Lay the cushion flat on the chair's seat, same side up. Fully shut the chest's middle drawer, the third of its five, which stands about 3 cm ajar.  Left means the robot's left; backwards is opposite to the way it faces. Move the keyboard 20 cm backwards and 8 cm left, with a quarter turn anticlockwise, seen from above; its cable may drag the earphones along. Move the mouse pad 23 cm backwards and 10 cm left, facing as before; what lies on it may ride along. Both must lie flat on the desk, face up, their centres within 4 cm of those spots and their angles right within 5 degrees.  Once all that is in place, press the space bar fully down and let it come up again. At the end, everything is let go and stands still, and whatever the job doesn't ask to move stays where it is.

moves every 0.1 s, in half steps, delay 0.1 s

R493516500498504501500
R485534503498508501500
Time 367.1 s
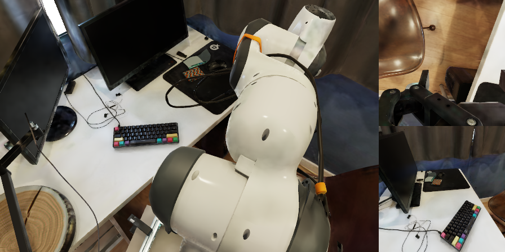C555 R556674380484599501413485548088e514587275

R464578504494520502484
R446616509491530501484
R431646511488538503473
R424662511488544503483
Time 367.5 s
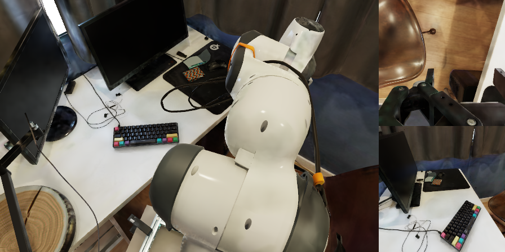C555 R551687381484599499419487557069e515587278

R424668511486546504477
R424668511486546504486
R424668511486546504474
R424666511486546504483
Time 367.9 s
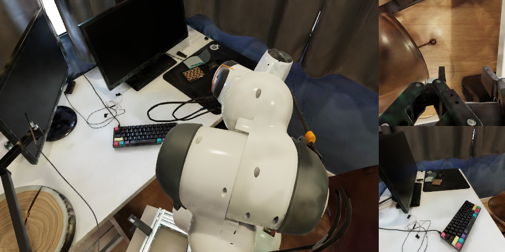C555 R538715382481598496436491576038e518585292

R422666508484546505479
R421666506484546508488
R416666500482544512480
R412666493478542514488
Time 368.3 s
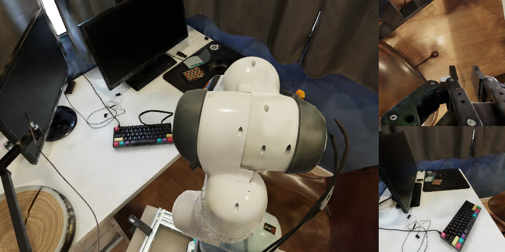C555 R526739381475597493454495589018e523588312

R408664484476538518484
R404662481474536522491
R399656477473534527490
R396654472474530534500
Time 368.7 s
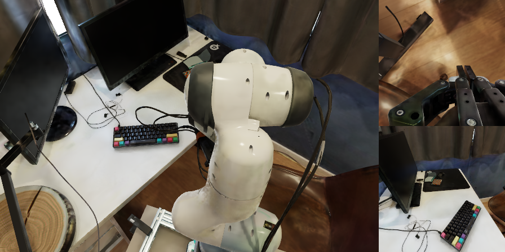C555 R513758376465592486469503595005e527596332

R395650463475526538495
R393646457475526542500
R392642451475524545500
R387638447475524550500
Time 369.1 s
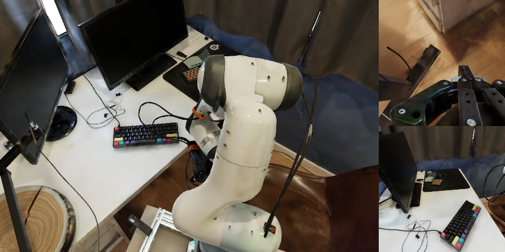C555 R496780365445580477480514597001e536617355

R381634446474524552500
R377632447474526555500
R380626452476526554500
R383620457478526550500
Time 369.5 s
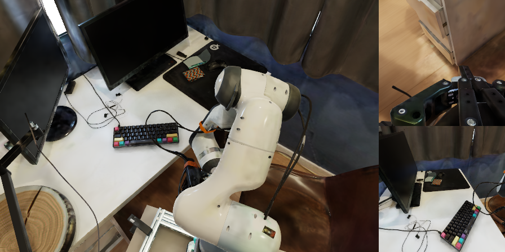C555 R481796354428563472484524596001e545640366

R400602467481524544500
R417588475484522537500
R443564489490516528500
R461544499494512520500
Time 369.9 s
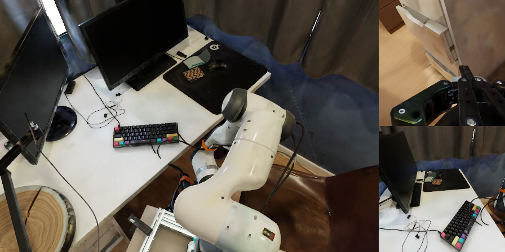C555 R467811346415545474488532594001e550666369

R481522508500508514500
R492506513501506509500
R500496514503504508500
R503492512502504506500
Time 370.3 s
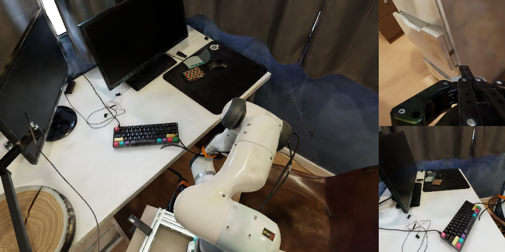C555 R465814346413543475489532594001e551672369

R502492511502504506500
R502492506502504506500
R503492505502502506500
R504496502
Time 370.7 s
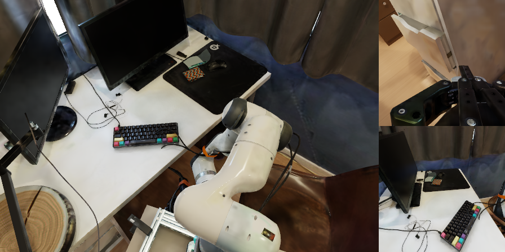C555 R465813347412541477489531594001e552672369

hold
hold
hold
hold
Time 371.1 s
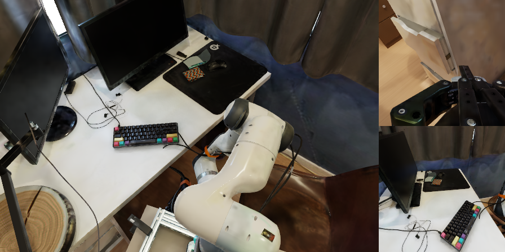C555 R465812348411540477489531594001e552673368

hold
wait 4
R490510495499502498500
R479520490
R454548477499506498500
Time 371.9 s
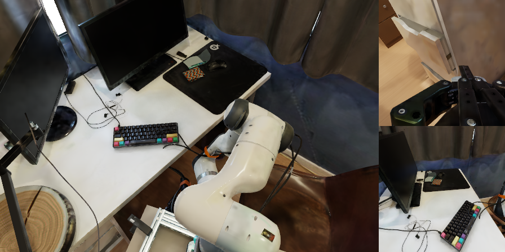C555 R464813346411539476489531594001e552676368

R430572467501510497500
R411598458501514497500
R398612454499516496500e449634483
R394612447499516496500e438634481
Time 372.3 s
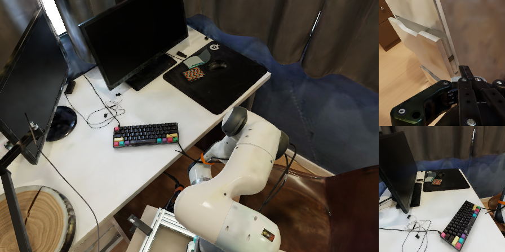C555 R454821341410538480493532595001e549686367

R392606441501514494500
R397586438501512494500
R403566439501510494500e326544515
R412544438502506496500
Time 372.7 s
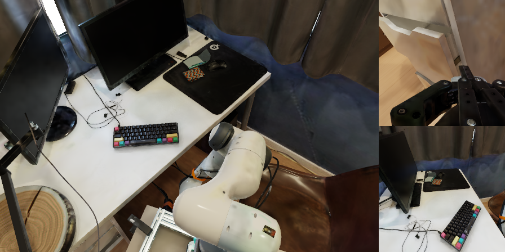C555 R439833331408537488501533594001e535700365

R419532438502504496500
R421522437e299494492
R424518435502504496500
R434512454503508498500
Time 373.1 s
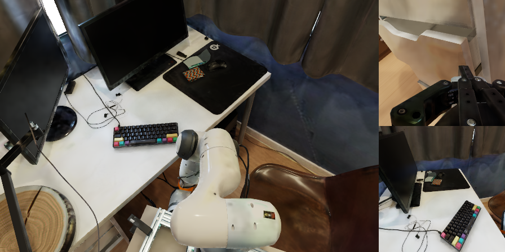C555 R424836320407536491503533594001e507703365

R445508478503512498500e377492468
R461504509502516499500
R474502526501518497500
R479500538501520497500
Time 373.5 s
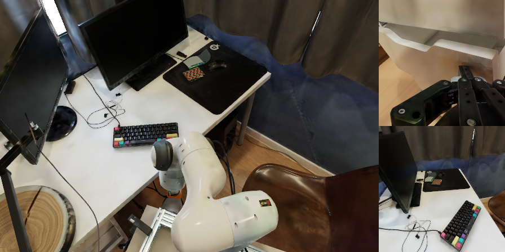C555 R417836317406535495507532595001e494703362

R477498546499522498500e470488494
R470496546499522498500e465488490
R465494542499520498500
R467494533499516498500
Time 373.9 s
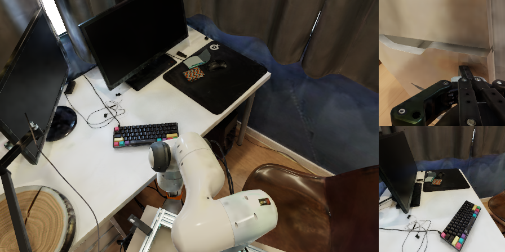C555 R413836323406534505516531594000e491703361

R472494530497514499500
R478494524497512499500e463484491
R483496518496508498500e466484491
R483496518496508498500
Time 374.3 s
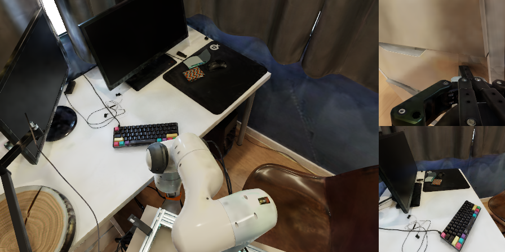C555 R412836324406533508519531593000e489703360

R484494520496506498500
R487494520496506498500
R487494520496506498500
R487492520
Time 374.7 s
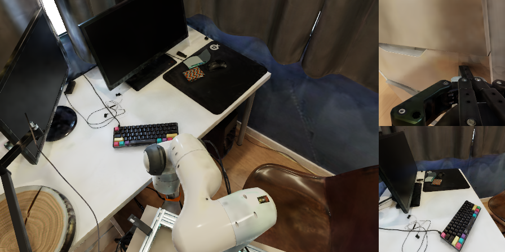C555 R412836324406534508520532593000e488703359

R488492522
R488490522
R488490522
R488490522
R488490522
R488490522
R498494516501498497500
R510496508499494496500
R537502495500484493500
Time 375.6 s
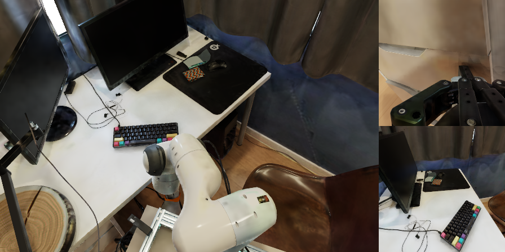C555 R412836324406534508519531593000e487702359

R565508479498474489500e462466496
R598500489495468489500e469452508
R620488498492466488500
R630470527490472488500
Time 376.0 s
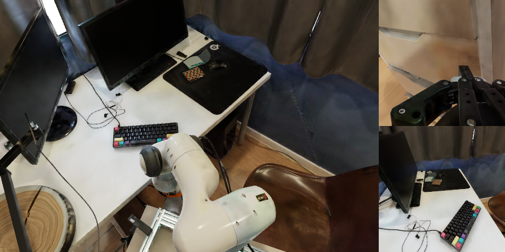C555 R425838326408538496508530595000e485698360

R636456552488478489500
R638448565488482489500
R637442571488486489500
R635434567485490488500
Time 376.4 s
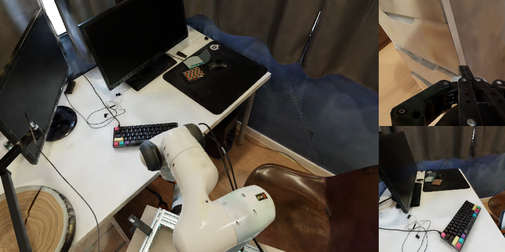C555 R442835337410541486501533594000e487690364

R632426564482492488500e553410544
R628404560479496485500e552388543
R623386561476498482500
R618364557474502479500
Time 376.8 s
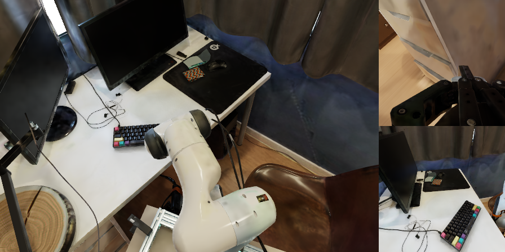C555 R460825349413545479499540592000e491678369

R609350550472504475500
R603342545471506474500
R601338542471506474500e527322490
R602340539471504474500e528328477
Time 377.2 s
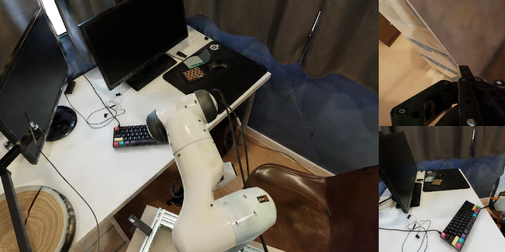C555 R476806361418552474505551586000e495658370

R600342540473504473500
R597344539471504471500
R593344540471506471500
R565336537467508471517
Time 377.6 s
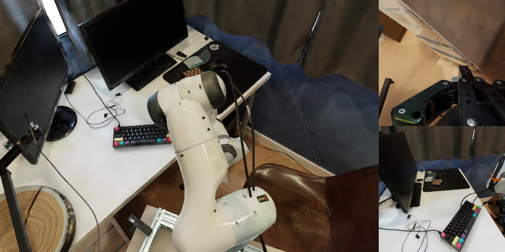C555 R493782372426558466515563576002e498635365

R542328535464510474517
R492328524459512474540e513360413
R454332513458514475534e512366404
R410348497458514480540
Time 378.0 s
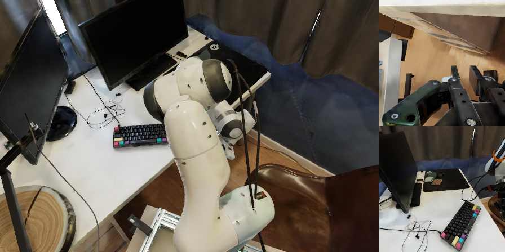C555 R492758379431559458527575561033e498619355

R384364483460516483540
R363398463465514487540
R355426449471512488540
R351462437477510491534
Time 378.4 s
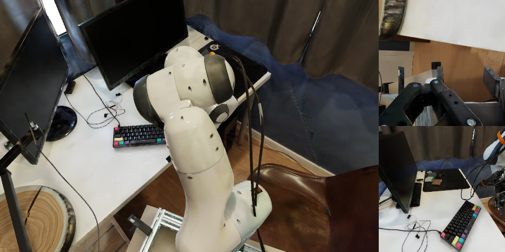C555 R470742376432554451534583544067e495608344

R345488434484512494526
R346512433490512495517
R349524434492512495509
R351528437492510495500e470498476
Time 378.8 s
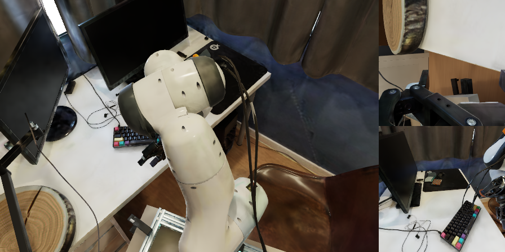C555 R448741367431551449535586537088e490605338

R353528439494510494500e468504480
R353530443495510496500
R354532447495510496500
R360534453494510494500
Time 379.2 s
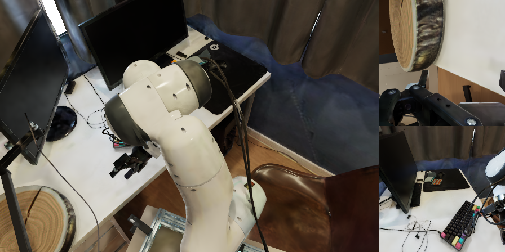C555 R423743355429547448535588532088e484606335

R366540459496508493500
R388542471497508492500
R405542478498508494500
R435538492498508494500
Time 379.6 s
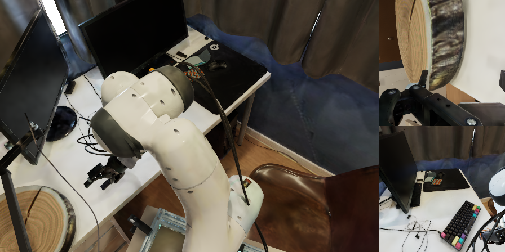C555 R403745347428545447536589528088e477609332

R458534501501506494500
R480528510501506494500
R494524516504506495500
R501522516504506495500
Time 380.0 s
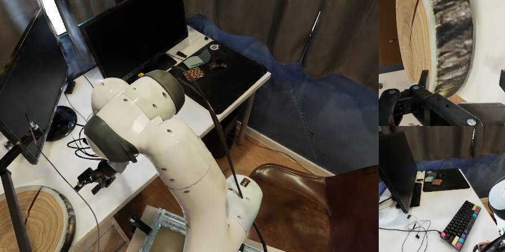C555 R397747345428544447536590526088e474611331

R503522515504506495500
R503522515504506495500
R502522513504506495500
R502518511504504495500
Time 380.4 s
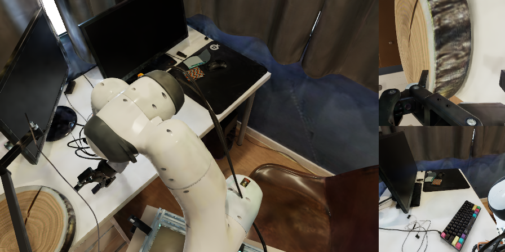C555 R398748347428546449538589527088e473612332

R502512506
R499506503
hold
hold
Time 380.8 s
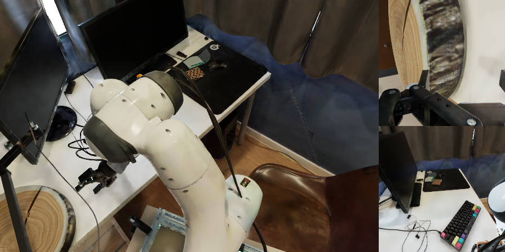C555 R397750347428548449539588527088e473612332

hold
hold
hold
hold
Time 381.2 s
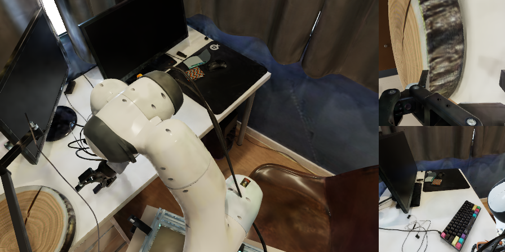C555 R397750347428548450539588527088e473612332

hold
hold
R492500491
R485504484
R469510470
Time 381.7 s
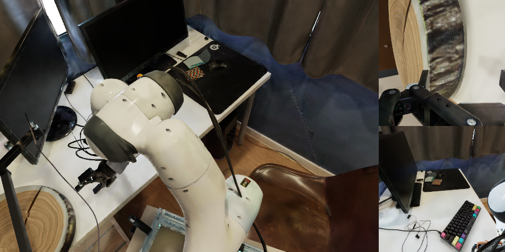C555 R396749346428547449539588527088e472612332

R457516459
R447522451
R443526446
R448526453
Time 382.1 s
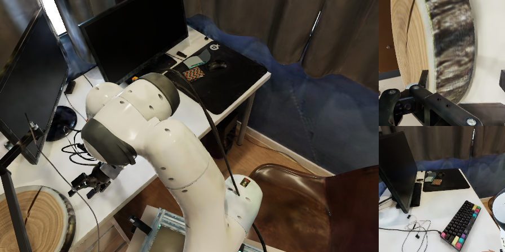C555 R390750340427546450539589525088e471613331

R455524460
R461522470
R466520477
R467516479
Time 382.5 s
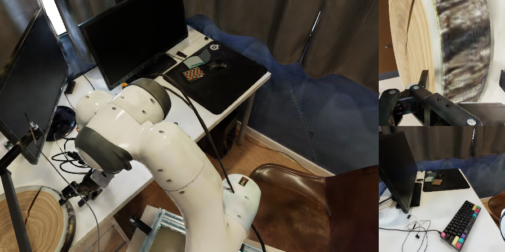C555 R383753334427546449539589526088e467615328

R467514479
R466512477
R466510477
R465510475
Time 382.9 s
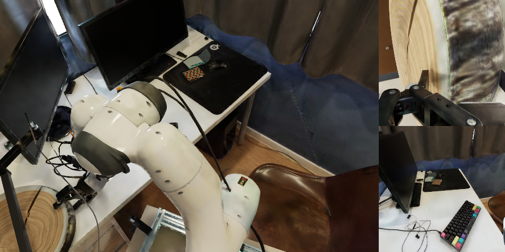C555 R378753332427546449538589526088e465617328

R466510474
R471510478e487510492
R476510482e490508495
R483508489
